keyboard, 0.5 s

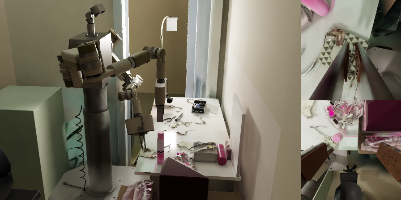R 50 597 1419, 1 100 0, -11 0 -99, 83. L -37 847 1564, 18 90 -41, -98 15 -10, 9. Camera 890, 0 34 94, 100 0 0

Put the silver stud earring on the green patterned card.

L> a3 f12 x2
